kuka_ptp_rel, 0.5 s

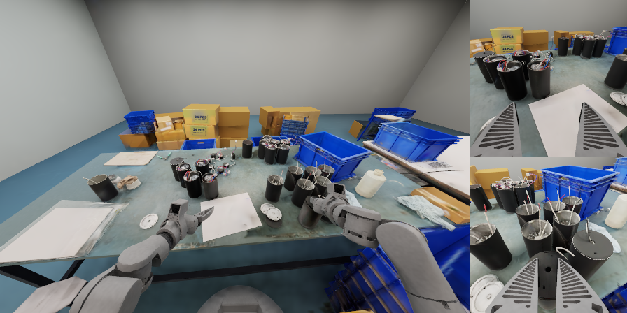R joints -73 -17 18 -141 58 -63 -47, 491 -383 183, 73 -25 -64, -33 -94 -1, 34. L joints 91 8 -3 -148 -4 46 -9, 462 189 184, 85 -18 -50, -21 -98 0, 119. Base. Camera 56 24 733, 84 -1 -55, -1 -100 -1

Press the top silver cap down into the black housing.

R: PTP_REL {A1 -0.92, A2 -1.53, A3 -0.80, A4 0.82, A5 0.28, A6 2.29, A7 -0.11}
R: GRIP(34.9)
